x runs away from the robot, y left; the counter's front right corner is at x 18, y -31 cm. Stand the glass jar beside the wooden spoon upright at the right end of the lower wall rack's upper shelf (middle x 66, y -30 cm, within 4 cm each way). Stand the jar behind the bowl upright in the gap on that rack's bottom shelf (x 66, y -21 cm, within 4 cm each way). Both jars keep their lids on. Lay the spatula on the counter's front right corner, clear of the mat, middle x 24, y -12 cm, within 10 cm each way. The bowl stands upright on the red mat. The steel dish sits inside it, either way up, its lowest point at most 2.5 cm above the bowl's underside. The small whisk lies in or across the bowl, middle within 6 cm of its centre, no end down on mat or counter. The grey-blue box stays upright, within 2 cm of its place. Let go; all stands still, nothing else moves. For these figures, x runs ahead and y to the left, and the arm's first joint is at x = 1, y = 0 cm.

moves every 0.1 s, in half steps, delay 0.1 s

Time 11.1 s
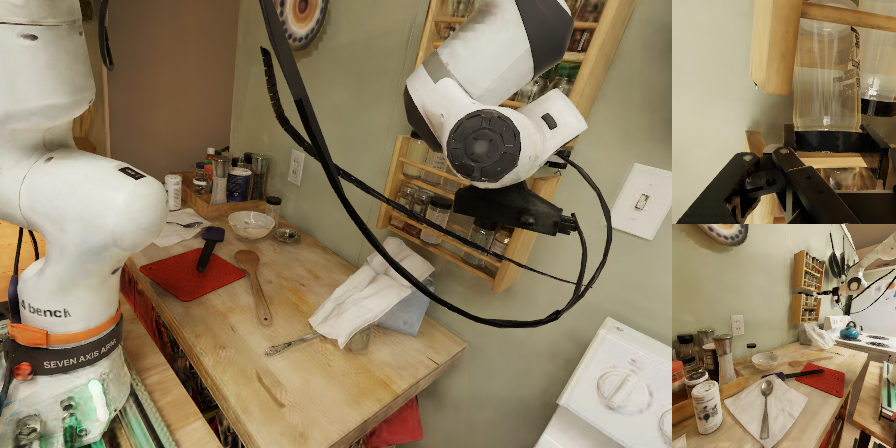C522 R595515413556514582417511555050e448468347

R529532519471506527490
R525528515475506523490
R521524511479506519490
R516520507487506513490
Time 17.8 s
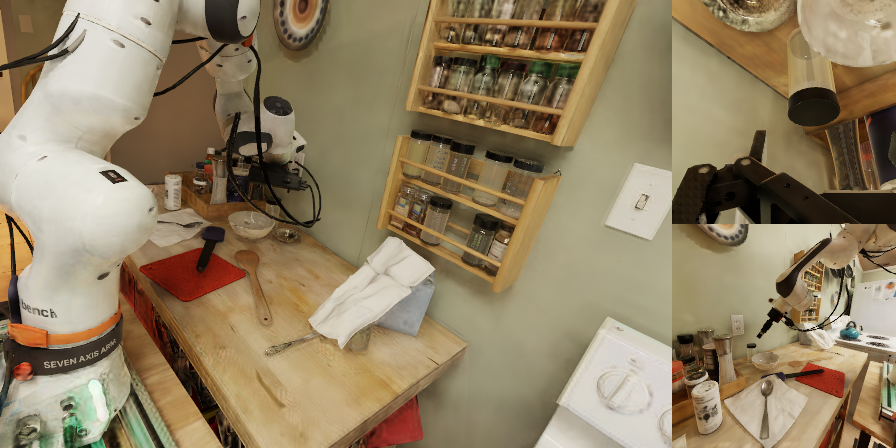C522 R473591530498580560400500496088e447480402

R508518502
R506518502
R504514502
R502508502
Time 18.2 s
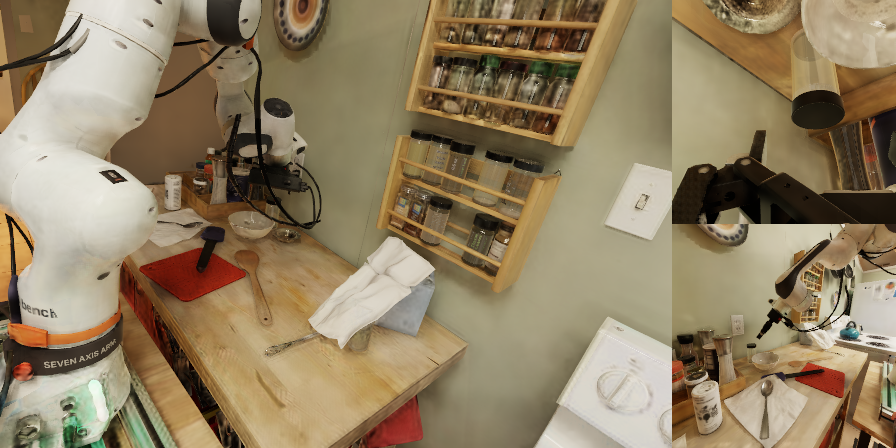C522 R474593530498580560400500497088e447481403

hold
hold
hold
hold
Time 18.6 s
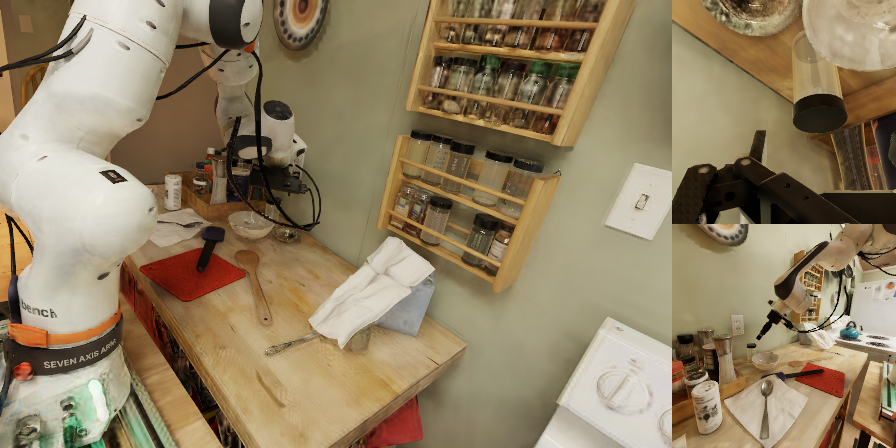C522 R474594530498580560400500497088e447482404

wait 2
R500512508500500500484
R499528518500500500484
R498550536500500500487
R496570550
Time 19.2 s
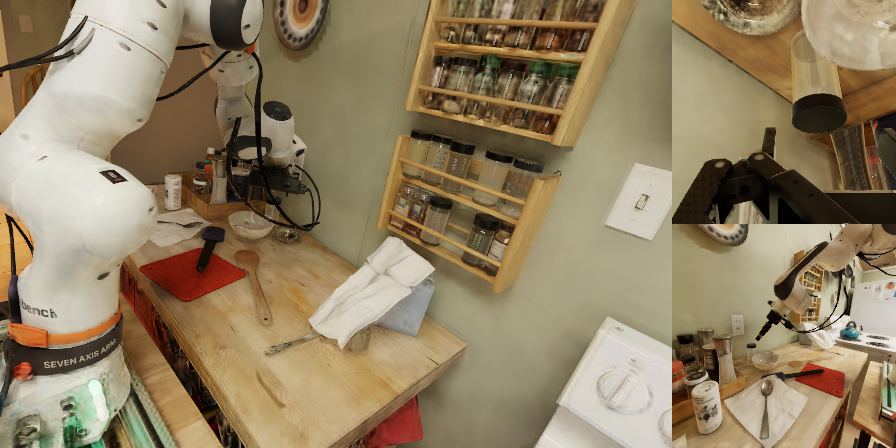C522 R473596532498580560400500497071e448484406

R498568552
R500560548
R500538536
R501518524
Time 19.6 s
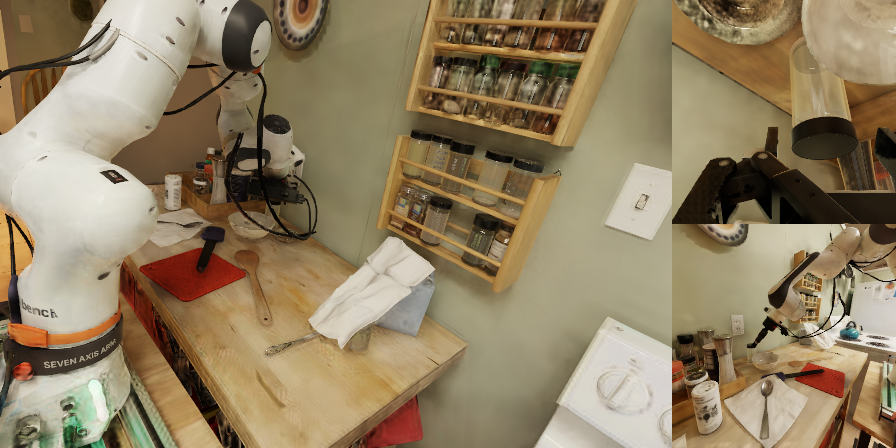C522 R473605537498580560400499498072e451489411

R499506516
R498500510
R498500508500496498460
R498502506500496498460
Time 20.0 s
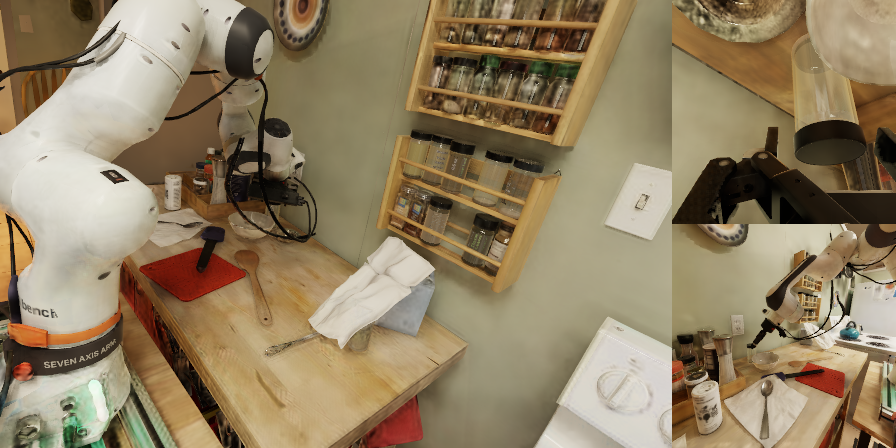C522 R473605538498580560400499498070e451491413

R498504504500498498460
R498504502500498500460
R500504500500500500460
R500504500498500500460
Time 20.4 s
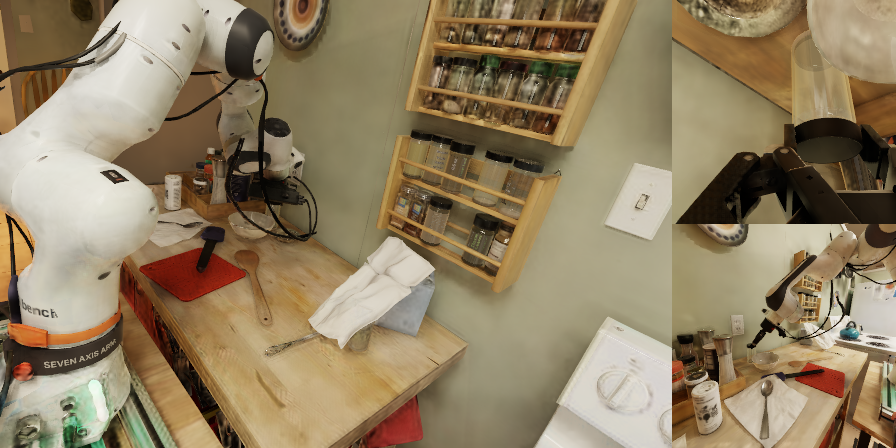C522 R473605539498580560400500497050e451491413

R502504500498500500460
R502504498
R502504498
R502504498
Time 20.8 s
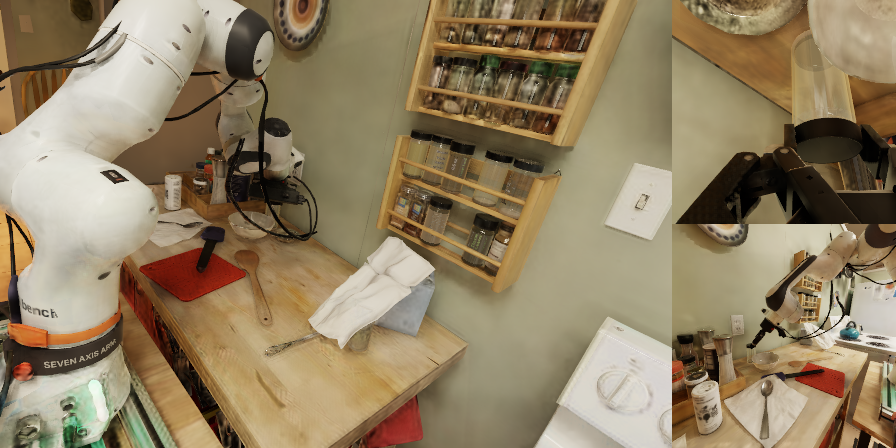C522 R473605539498580560400500496050e451491413

R502504498
R500504498
R500504496
R498504496
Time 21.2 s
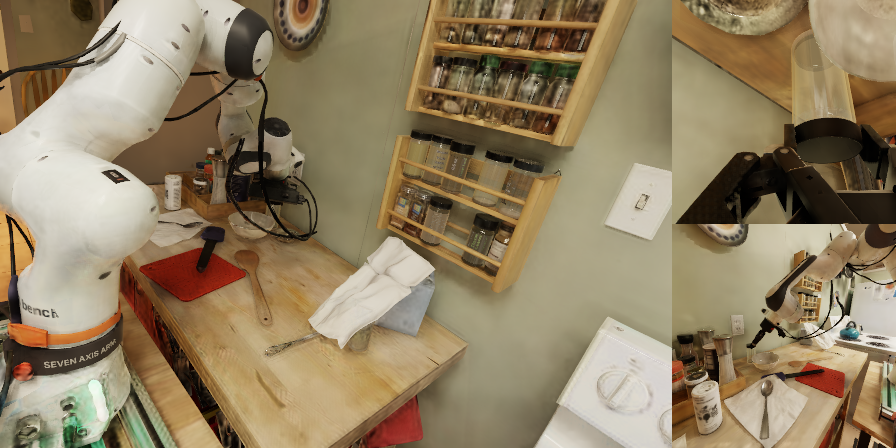C522 R473605539499580560400500497050e451491414

R498504496
R498504496
R498504496
R498504496
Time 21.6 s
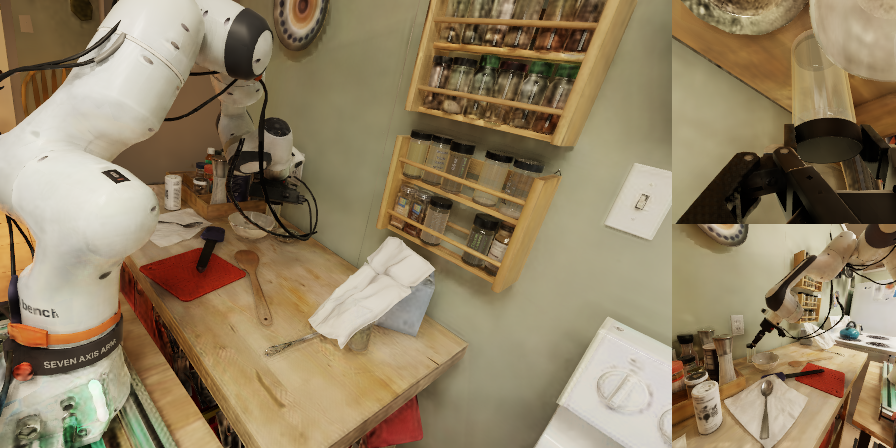C522 R473605539498580560400500497050e451491414

R498504496
R498488494
R498474492
R499432486
R499390482
R512356457506504500490
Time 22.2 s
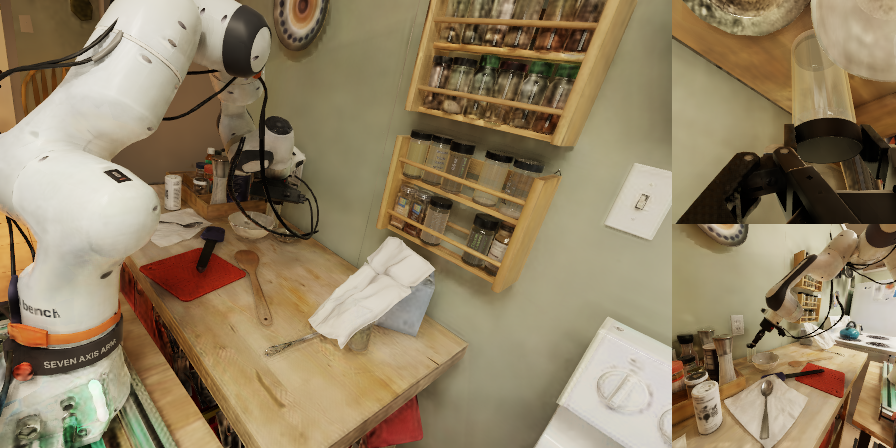C522 R474603539498581558400500496050e449489411

R519336431508508500490
R539350390512512499490
R554374357512516499490
R567396335514518497490
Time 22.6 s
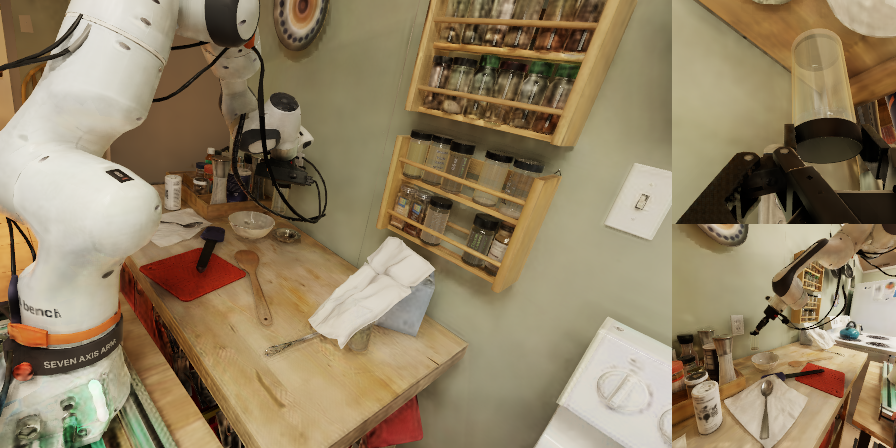C522 R481585531501578562400499503050e445479400

R570408327514516493490
R568410327514516491490
R564410331514516491490
R560410333516514491490
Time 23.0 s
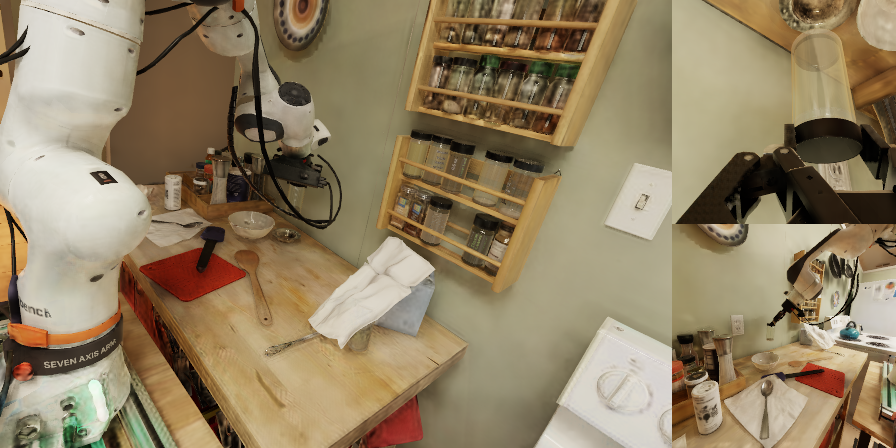C522 R495575508509575566401498515050e441471384

R561410335516514491490
R565412337518516489490
R567412339518516489490
R569416343518518489490
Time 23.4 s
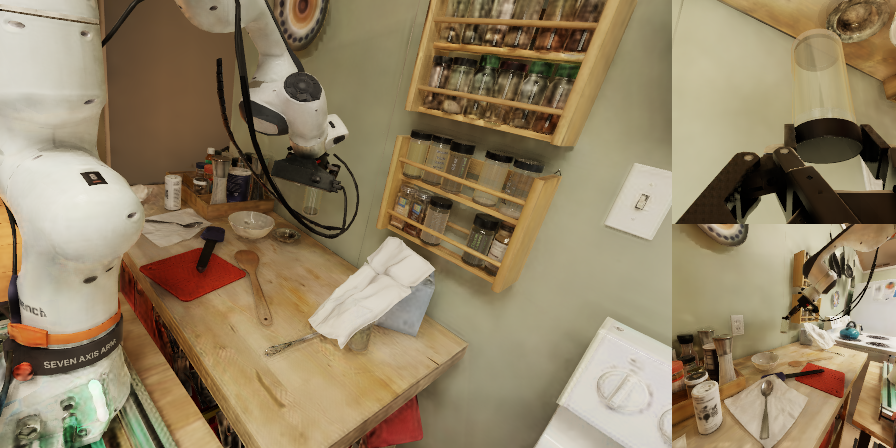C522 R508566486517570569403498525050e434466369

R573418345518518489490
R577422348518520489490
R581426352517520487490
R586430356515522485490
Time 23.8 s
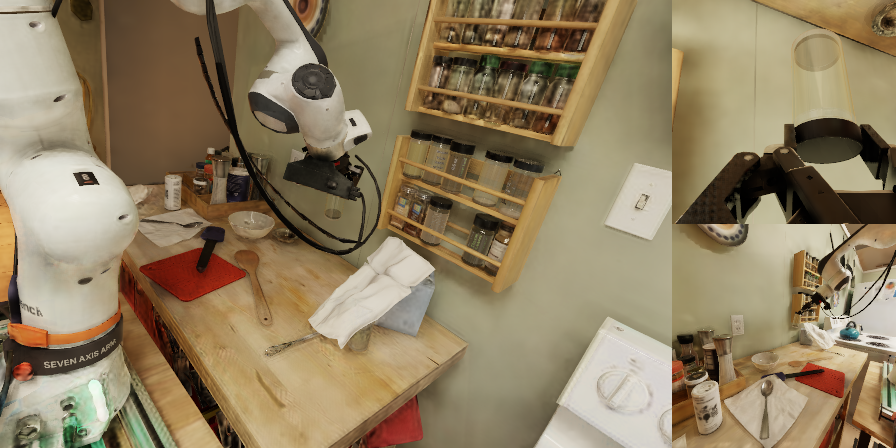C522 R522558463527565571407498537050e426465357

R590432360515522485490
R594436366515524485490
R600438367515526485490
R604440371515526483490
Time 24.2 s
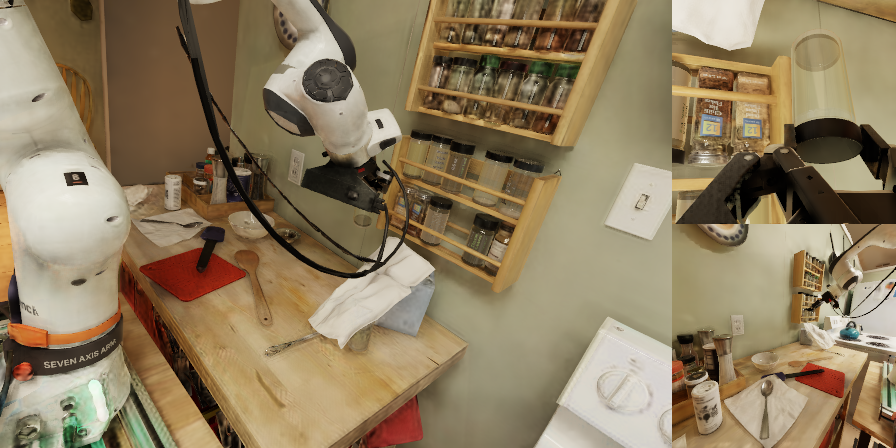C522 R538552442538560570413498550050e423465351

R608440375513526483490
R613438381513526481490
R615438385513528481490
R598446409509522484490
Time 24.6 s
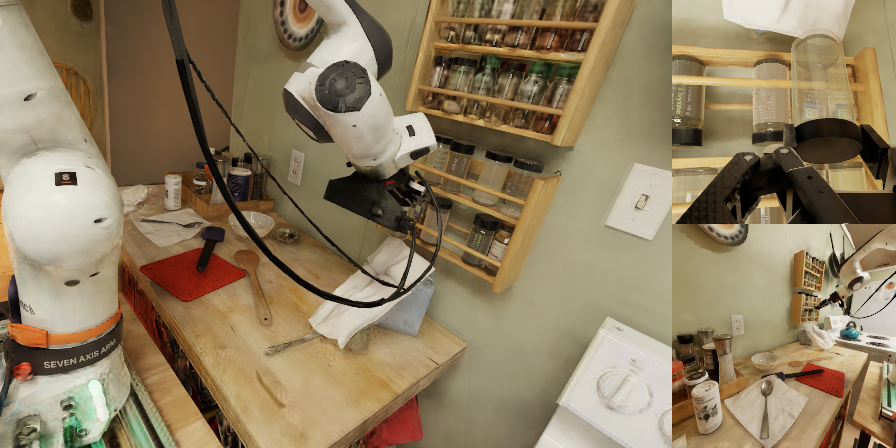C522 R554547422551554567422497562050e423465349

R579456434505516486490
R553468468503510488490
R534474488502504490490
R520478499500502490490
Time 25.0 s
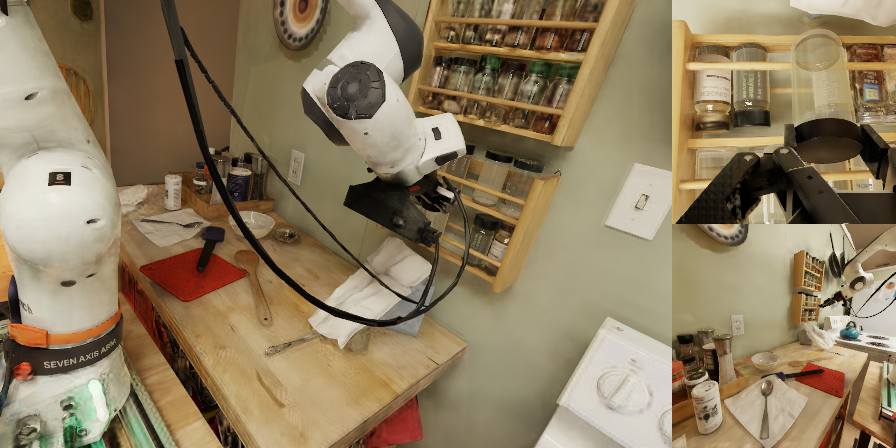C522 R562545414557551565426497567050e425465350

R516476499500500490490
R514474499500500490490
R514474499500500490490
R512478499500500492490
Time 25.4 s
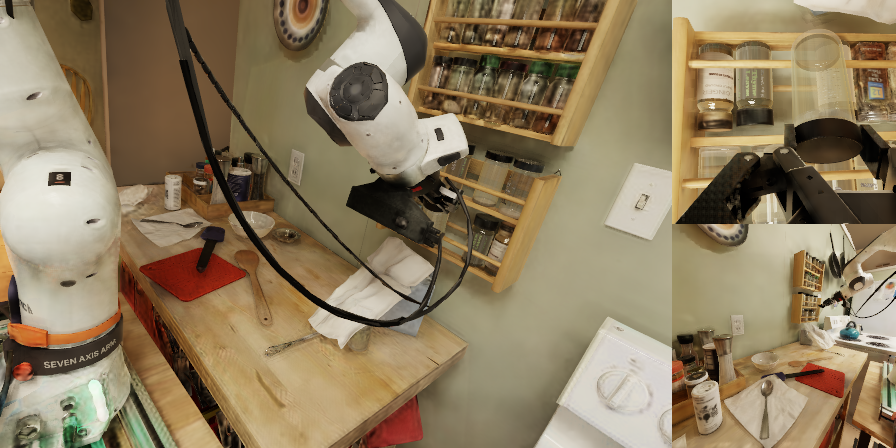C522 R563543414558550565426498567050e425465350

R506486500498500494490
R502494502
hold
hold
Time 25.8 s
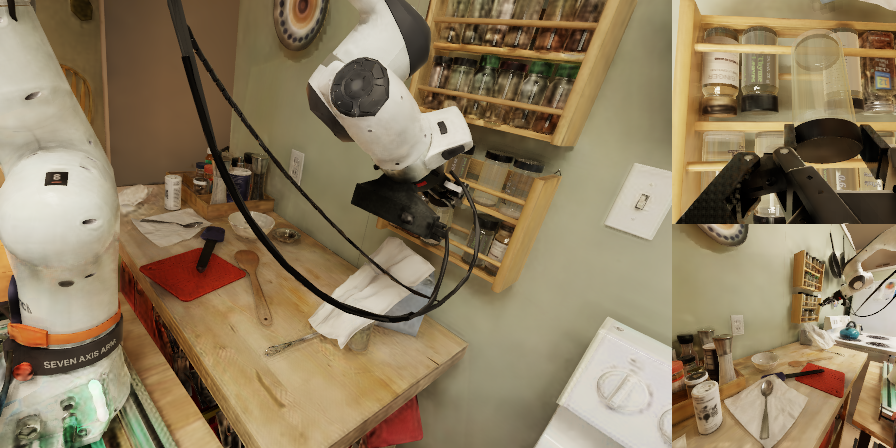C522 R564541414559548565426500567050e425465351

hold
hold
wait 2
R504502502504502494490
R508502508508502490490
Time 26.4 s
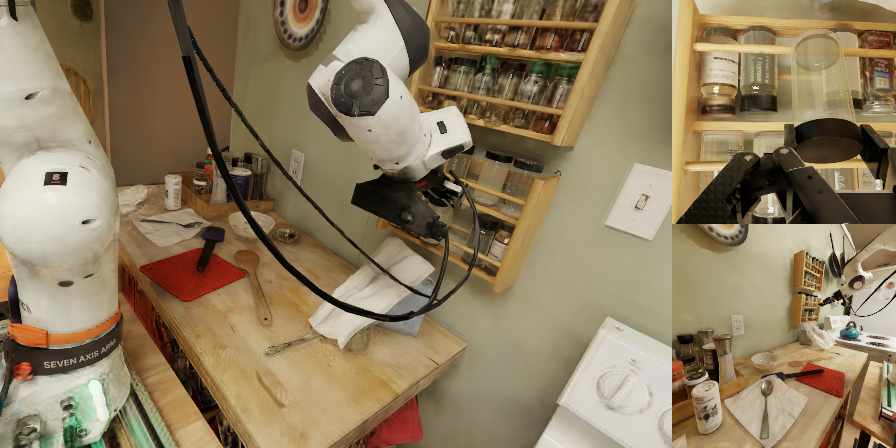C522 R564541414559548565426500567050e425465351

R519504517517500475490
R529504529524498465490
R537504528526498461490
R541504520524500461490
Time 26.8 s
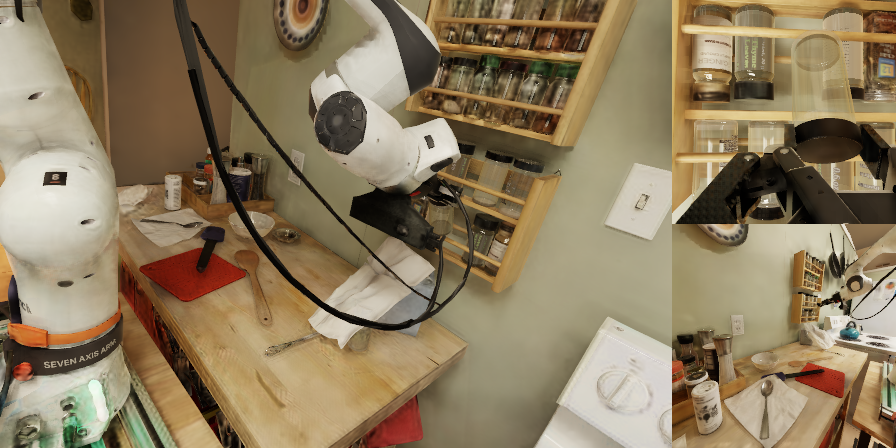C522 R567542419565531569427503568050e428465353

R533504513519500469490
R522502509513500477490
R508500506507500488490
R500496502506500492490
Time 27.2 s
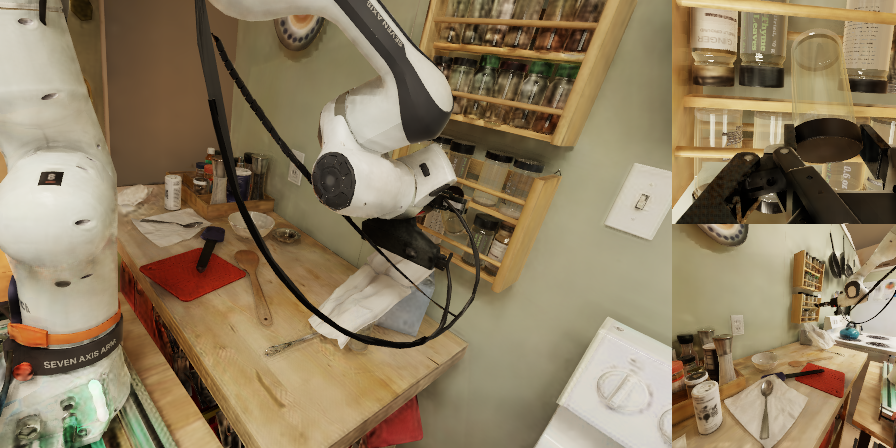C522 R572543421569518570428508569050e434465356

R502502506504498496490
R506510510
R515524515500498500490
R523532521498498504490
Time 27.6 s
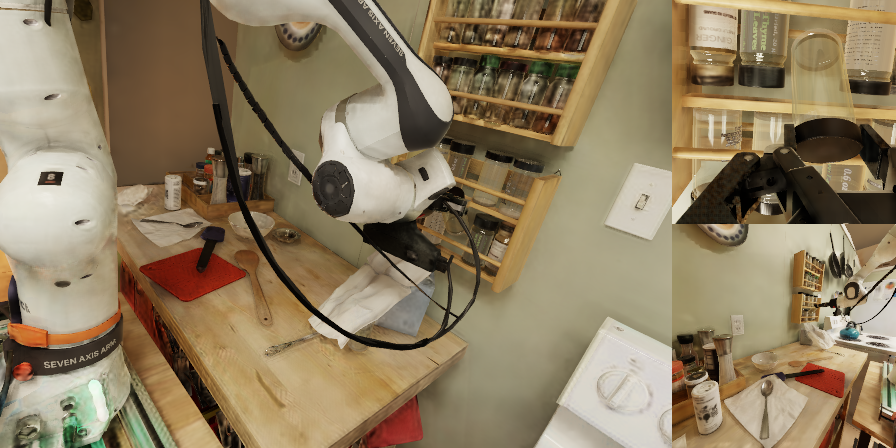C522 R572544421569516570428508569050e436465357

R525532525492498510490
R525528529489498515490
R523528531487498517490
R519528531487498519490
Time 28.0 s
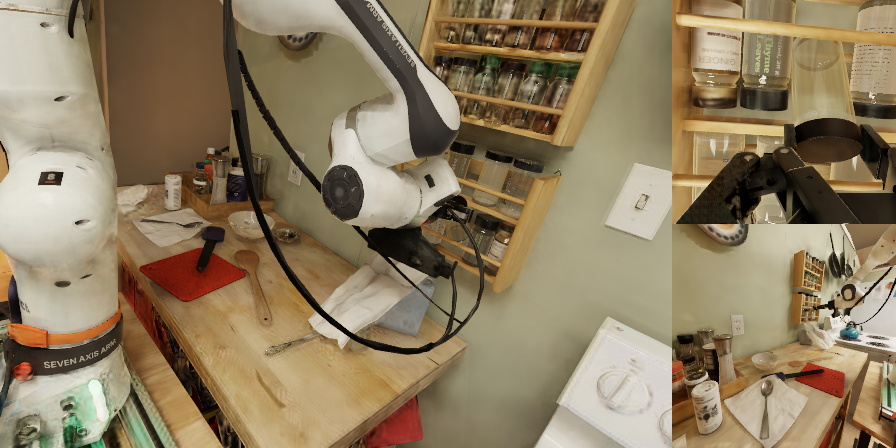C522 R576548423569522569428509569050e441466360

R517530529491496514490
R515532527495496512490
R513532523496496510490
R509532520496498508490
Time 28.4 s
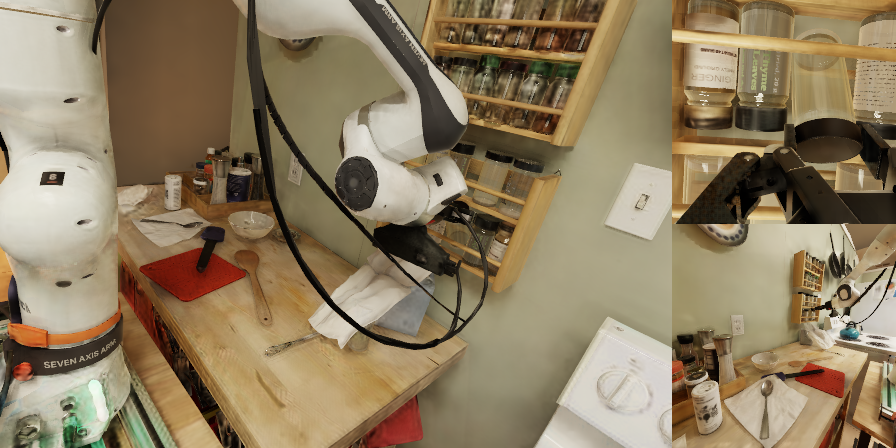C522 R579552426568527568428508569050e445466362

R505522518496498506490
R499514514498498506490
R496508510
R494504508
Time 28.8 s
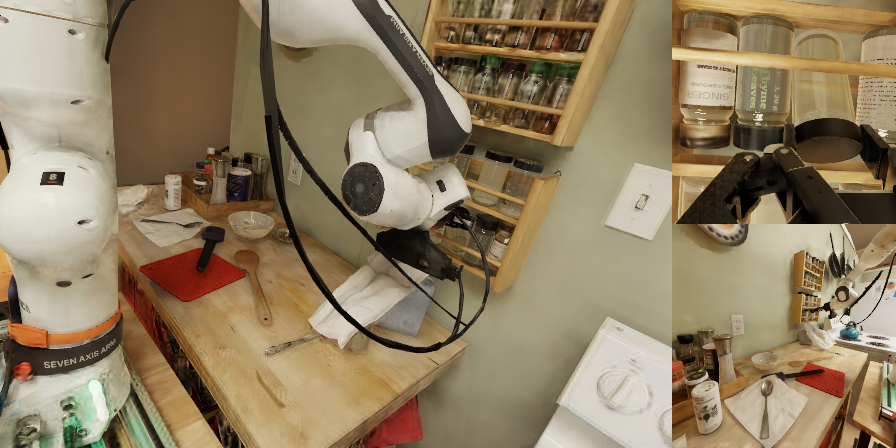C522 R581554427567528568427508568050e447467364

R494504510494498510490
R497504512489498517490
R499500514483498523490
R501498514477498527490
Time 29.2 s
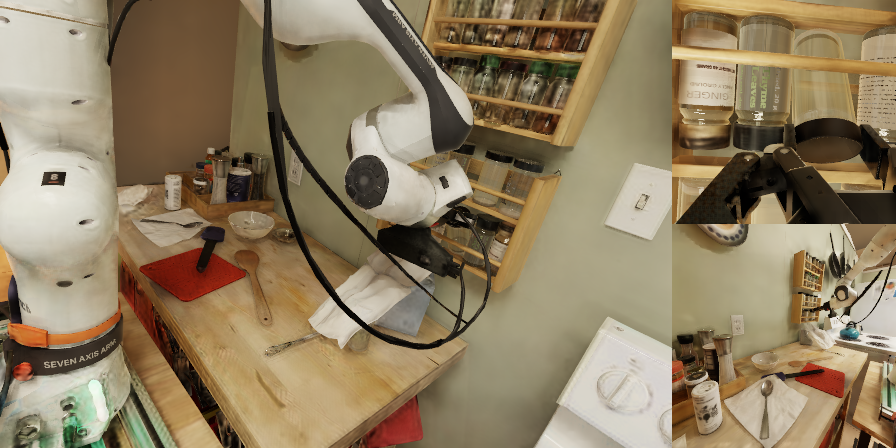C522 R581554428566534567427507568050e447467364

R501498514475500529490
R503496512475500529490
R505498512475500529490
R506498510477502527490
